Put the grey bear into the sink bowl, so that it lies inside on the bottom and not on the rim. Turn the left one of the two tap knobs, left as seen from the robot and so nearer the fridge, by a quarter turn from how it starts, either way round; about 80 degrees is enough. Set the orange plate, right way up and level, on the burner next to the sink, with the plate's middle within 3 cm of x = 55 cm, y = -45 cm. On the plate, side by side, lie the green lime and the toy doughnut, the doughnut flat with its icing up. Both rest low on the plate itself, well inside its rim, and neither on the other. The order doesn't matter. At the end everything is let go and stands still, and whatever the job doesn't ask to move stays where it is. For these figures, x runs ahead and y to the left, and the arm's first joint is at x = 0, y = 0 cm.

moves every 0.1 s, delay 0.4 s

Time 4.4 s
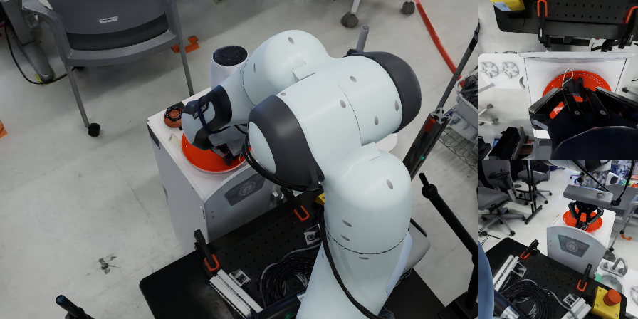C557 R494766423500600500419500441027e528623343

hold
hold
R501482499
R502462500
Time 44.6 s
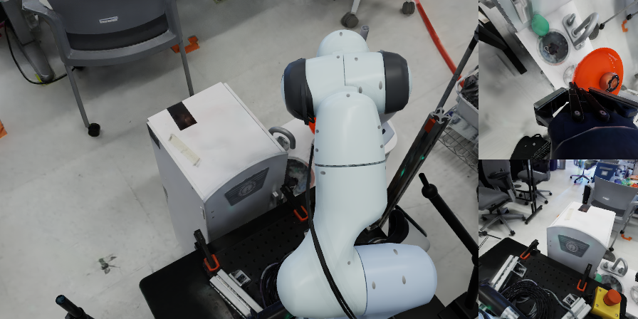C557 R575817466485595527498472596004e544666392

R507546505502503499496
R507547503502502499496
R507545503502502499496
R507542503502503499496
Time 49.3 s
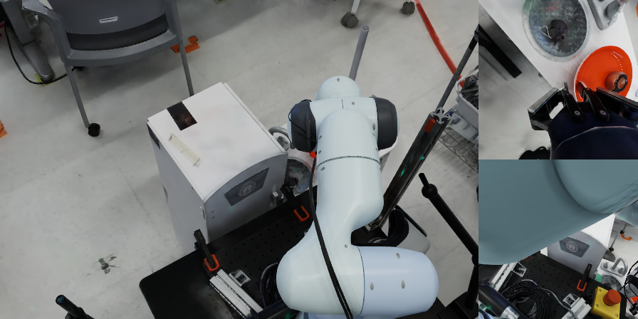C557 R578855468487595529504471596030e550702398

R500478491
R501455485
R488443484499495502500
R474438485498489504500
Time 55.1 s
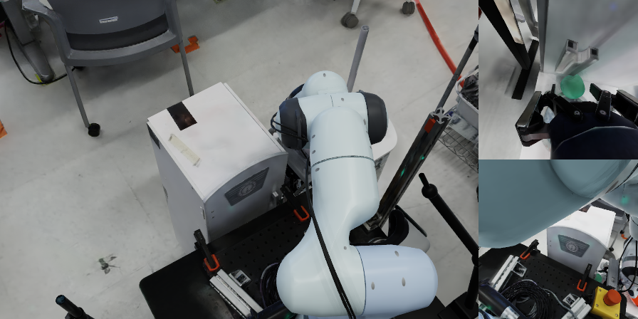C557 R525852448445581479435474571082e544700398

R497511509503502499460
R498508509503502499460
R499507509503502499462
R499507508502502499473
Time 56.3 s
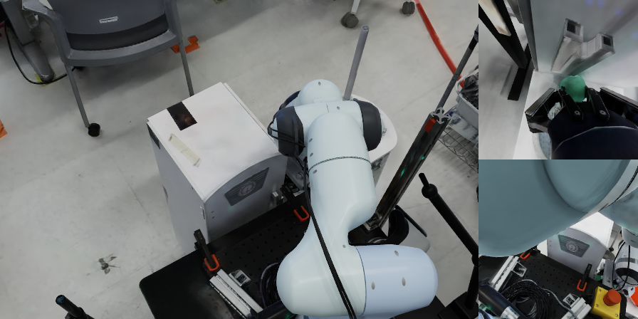C557 R522858449445581481436473572041e543706398

R500502500
R506487503
R512472506
R525456510
R537442512
R533447506
R521457496497500502500
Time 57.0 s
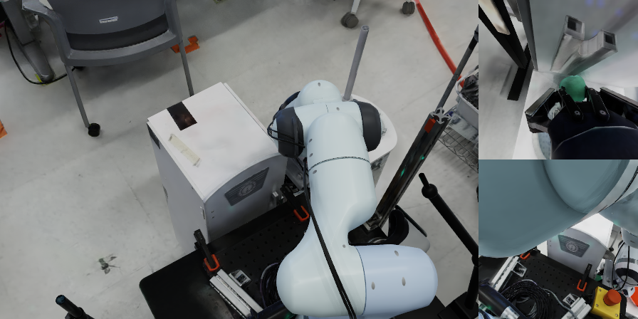C557 R522858449445581481436473572041e543705398

R510470488496499502500
R504479483496498502500
R502483483496498502500
R502482485497498502500
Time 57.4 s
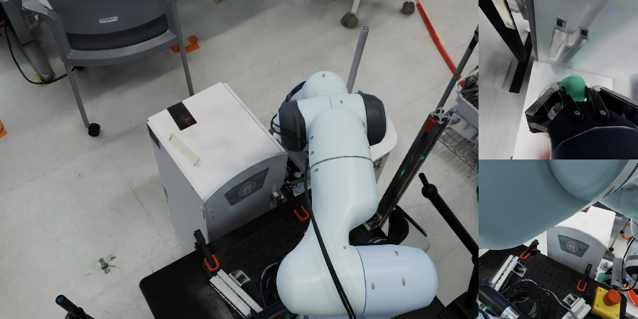C557 R530850456446583485436472571041e544700398

R502482489497498502500
R503485492
R503490495
R503496497
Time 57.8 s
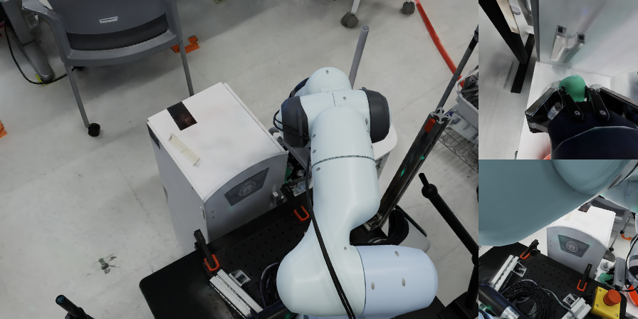C557 R531848455446583484437472572041e545697398

R501501498
R500504500
R499504501
R499504502
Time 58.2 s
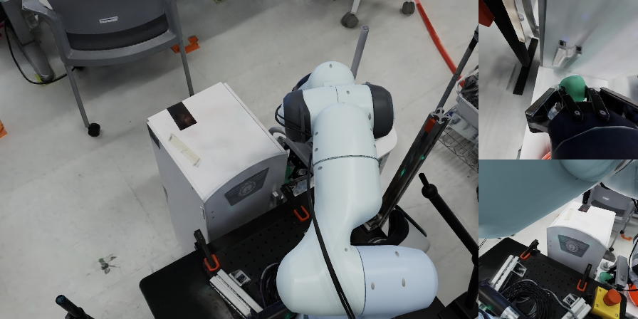C557 R531843453445581482436473572041e546693398

R499504503
R499504503
R499504503
R499504503
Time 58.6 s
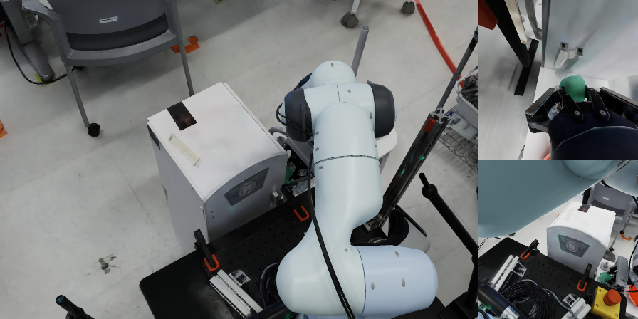C557 R532843452445581481436473572041e546693398

R499504503
R505499506499508498500
R511493509498516495500
R518488513497523493500
R522482513496527493500
R523476511496529493500
R523473509495530492500
R523472508495530492500
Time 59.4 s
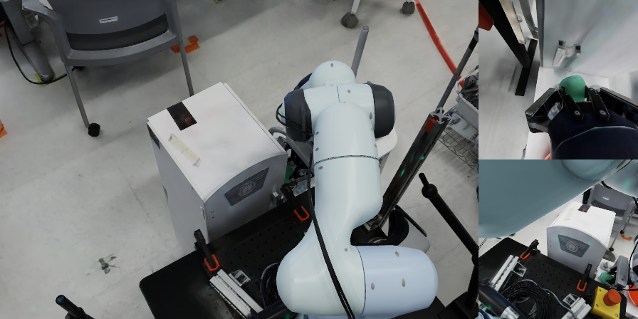C557 R533843454445582484440475576041e546692398

R522472507495530492500
R523474507495530492500
R523476506494530492500
R524479506494530491500
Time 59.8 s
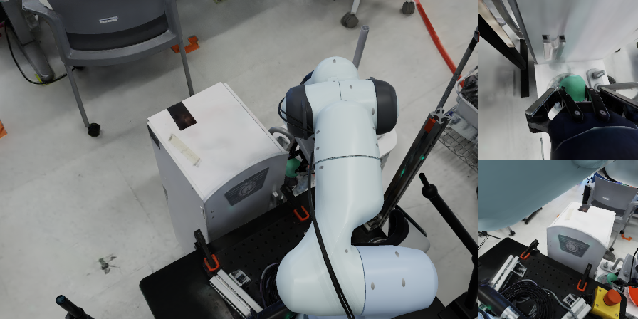C557 R539840459448585494460482590041e547689398

R525481507494531491500
R525484508495531491500
R525486509495530492500
R526489510495530492500
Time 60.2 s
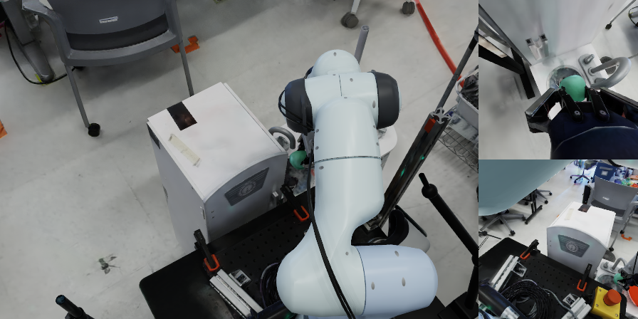C557 R546835464454589503485488598041e546683397

R526491511495530492500
R526494512496531492500
R526497514496531492500
R526501516496531492500
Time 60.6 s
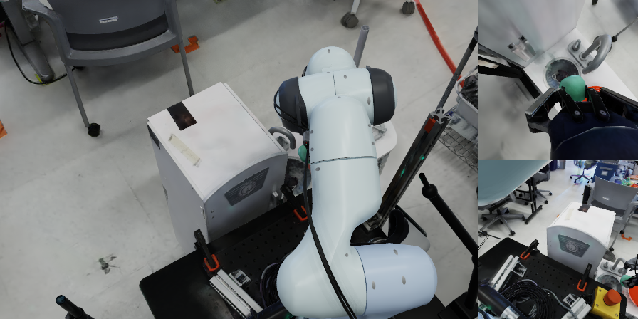C557 R553832468463592510512494599041e543681396

R527505517496530491500
R528509519496530491500
R529512519496530490500
R529514519496529490500
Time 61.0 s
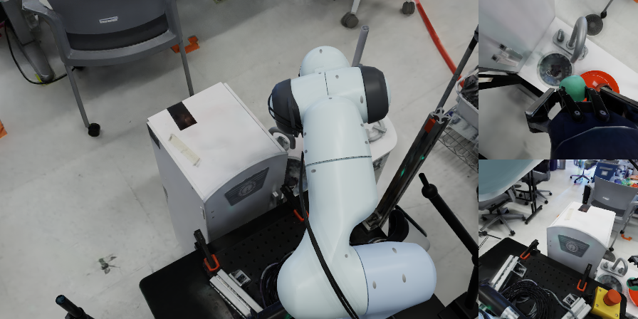C557 R559831472473595514539498592041e540682396

R529515519496529490500
R530523520497524491500
R529528519498518493500
R526528517499513495500
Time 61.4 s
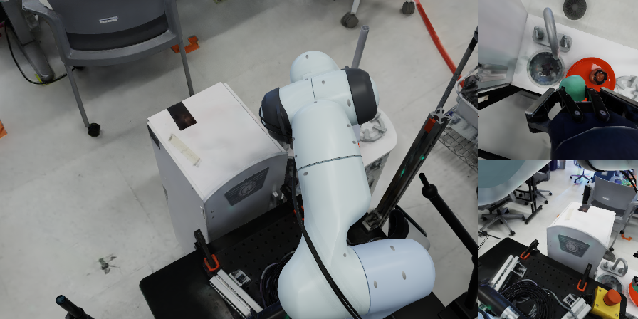C557 R565832476484598515563499577041e536686397

R521528513499508497500
R515526510500505498500
R511522508500503500500
R510518507
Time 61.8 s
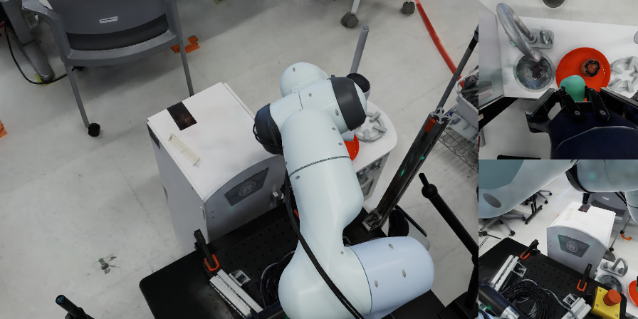C557 R572837481494599514578496562041e533695397

R509513507
R508510506
R507509505
R507509504
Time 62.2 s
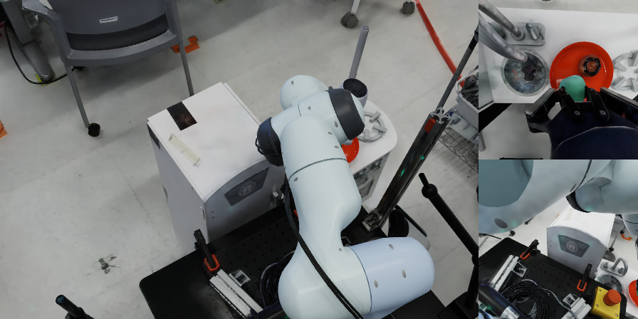C557 R574845483497599513580495560041e534704397

R507509503
R506509502
R506506502
R506503503e511502501
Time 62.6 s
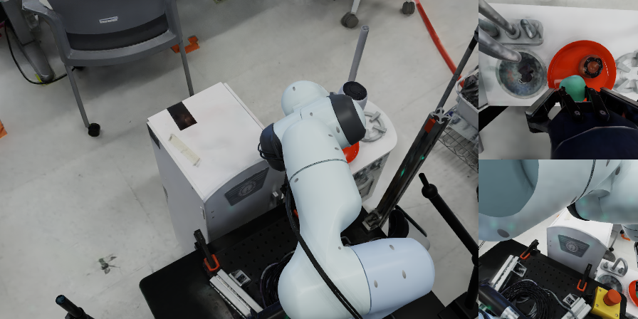C557 R575848483497599513580495560041e536708397

R506501503e511500501
R506500503501503501500
R506500503501503501500
R505499502501503501500
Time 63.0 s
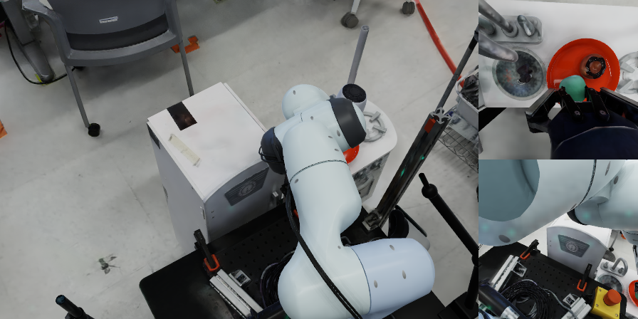C557 R575851483497599513580495560041e537711397

R505499502501503500500
R503499501
hold
hold
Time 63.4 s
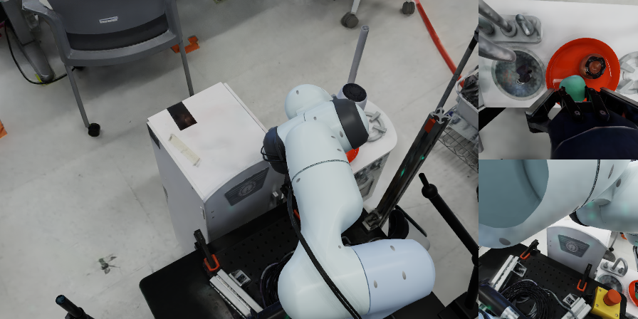C557 R575851484497599512580495559041e538711397

hold
hold
hold
R499499499500500500539
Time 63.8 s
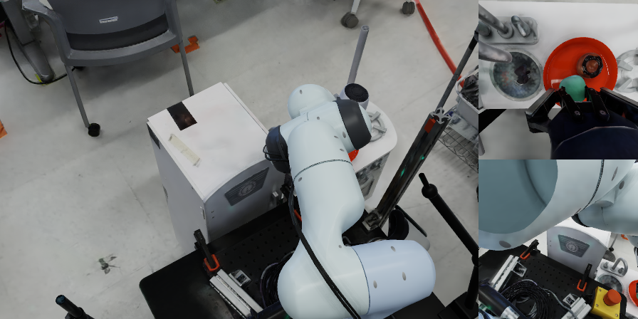C557 R577851484497599513582495558041e539711397

R499499499500500500539
R499499499500500500536
R500499498500500500526
R500499498500500500517
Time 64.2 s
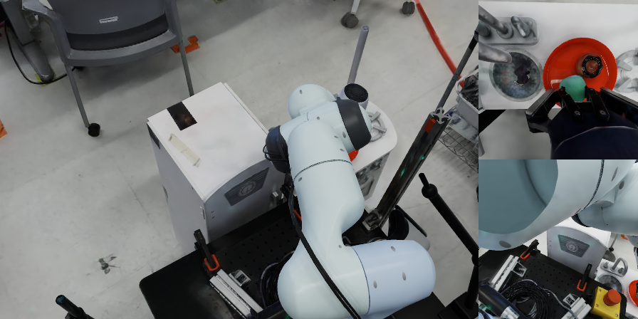C557 R577851484497599514582494557043e539711397

R500499499500500500508
hold
hold
hold
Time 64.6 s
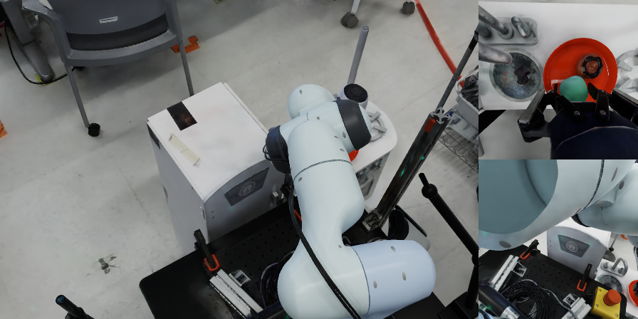C557 R576851484497599514582494557076e539711397

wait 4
R500476496
R500453493
R492441486501502503492
R483436478501505506492
R475450470503511510476
R469465464504515513482
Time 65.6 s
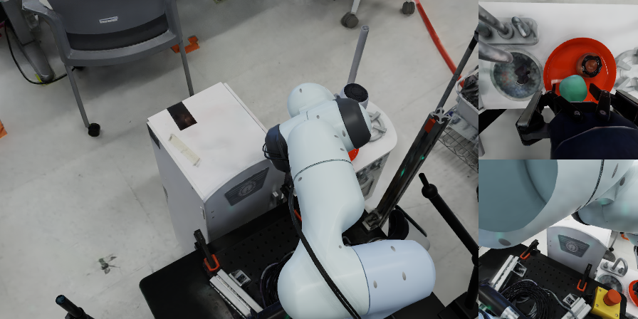C557 R577849484498599514582494557080e538708397

R467478462504518515467
R469485463505519516477
R470487468506520517467
R472487473507521517478
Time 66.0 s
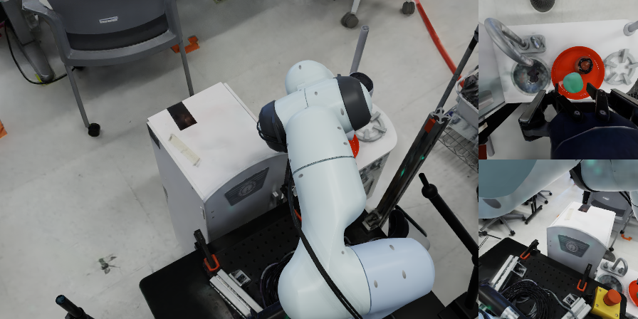C557 R572834481493598517586497551064e535692397

R471488480507521517468
R470489485507521516478
R467494492503517517482
R464499498499512517488
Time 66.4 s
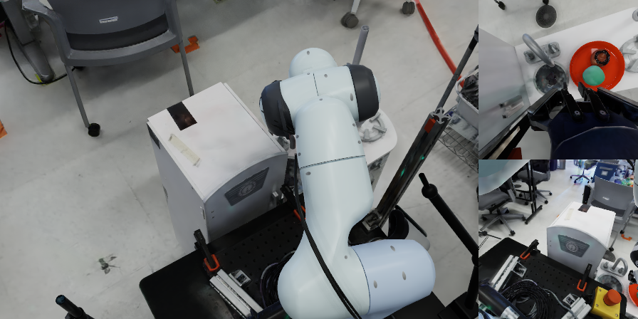C557 R560831470482595524594510534027e536680395

R467502503498508517500
R465507509497508518500
R465511513495508519500
R469514515495507518500
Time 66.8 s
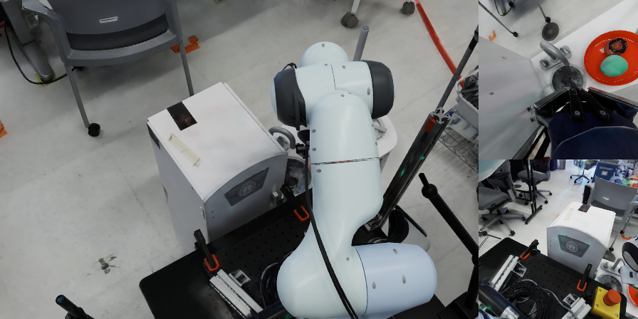C557 R548829464471590532596525516001e540674394

R469519518494507518500
R470522520494507518500
R472524521494506517500
R483522519496505513500
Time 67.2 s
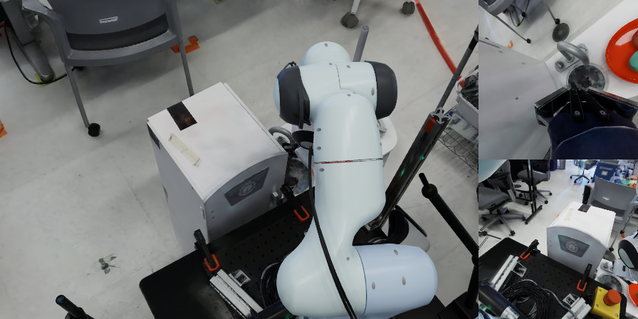C557 R535829463458586531591541510000e542674394

R488521518497505511500
R490519517497504510500
R491517516497504510500
R493517516497504509500
